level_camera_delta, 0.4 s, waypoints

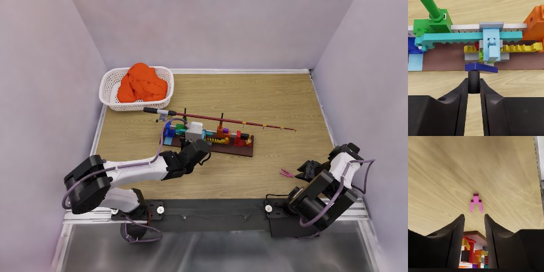R 403 886 319, -12 99 10, -49 3 -87, 28. L -37 833 423, 13 50 86, 99 1 -16, 16. Camera 938, 0 87 49, 100 -1 0

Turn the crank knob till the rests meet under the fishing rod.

R500500500500500500501 L521492498500500498497
